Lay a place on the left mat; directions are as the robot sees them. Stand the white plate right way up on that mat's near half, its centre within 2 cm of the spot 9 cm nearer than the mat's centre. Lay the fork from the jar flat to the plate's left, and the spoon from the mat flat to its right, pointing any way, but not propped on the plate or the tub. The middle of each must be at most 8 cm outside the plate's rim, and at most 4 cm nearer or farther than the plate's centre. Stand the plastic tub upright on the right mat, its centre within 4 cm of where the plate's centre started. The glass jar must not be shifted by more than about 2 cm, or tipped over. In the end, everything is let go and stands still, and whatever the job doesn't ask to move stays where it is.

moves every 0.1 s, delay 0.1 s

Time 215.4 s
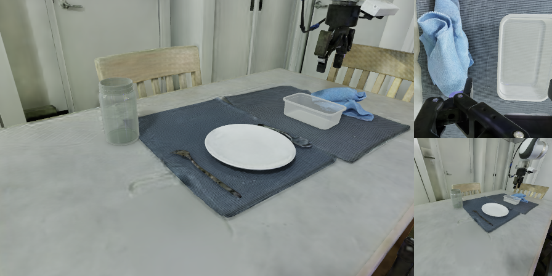C528 R586548440500600500424500435087e614418344

done
